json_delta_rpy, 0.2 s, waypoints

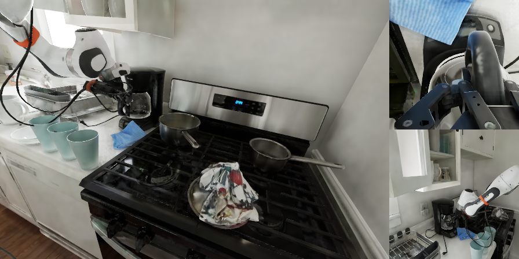R 669 87 140, 44 6 -90, -12 99 1, 32. Camera 149 -575 423, 81 40 -44, 49 -87 11

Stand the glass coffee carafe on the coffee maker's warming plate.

{"arm": {"position": {"x": 16.6, "y": -2.6, "z": -11.3}, "rotation": {"roll": -0.3, "pitch": 0.7, "yaw": -0.6}, "grip": 0.00}}
